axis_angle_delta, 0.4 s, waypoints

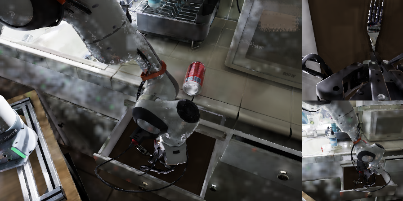R 417 -274 -206, -13 22 -97, 91 41 -2, 4. Camera 189 -609 585, 35 56 -75, 85 -53 0

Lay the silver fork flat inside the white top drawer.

position: 0.8 -0.2 -0.5; rotation: 0.45 -0.83 0.33 1.5; gripper: 4.4
